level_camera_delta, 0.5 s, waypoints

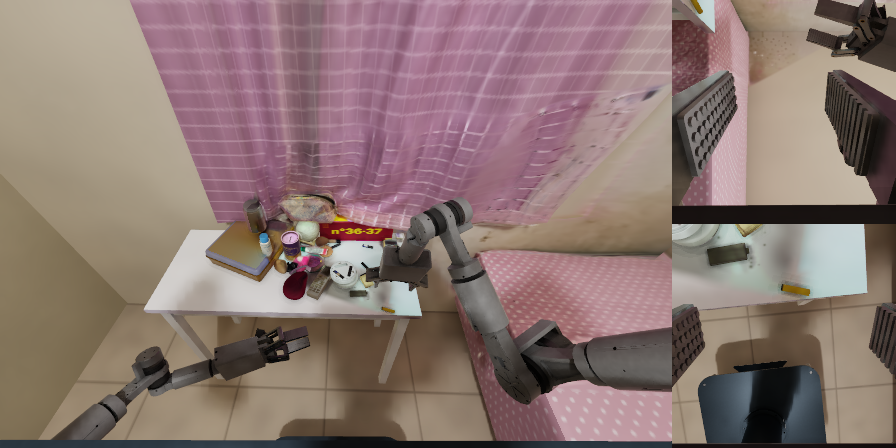R 153 620 421, 3 95 30, 99 0 -12, 81. L -81 668 301, 95 0 32, 0 -100 0, 49. Base. Camera 825, 0 68 73, 100 0 0

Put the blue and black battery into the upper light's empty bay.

R500500500 L500500500500500500499 B524506507
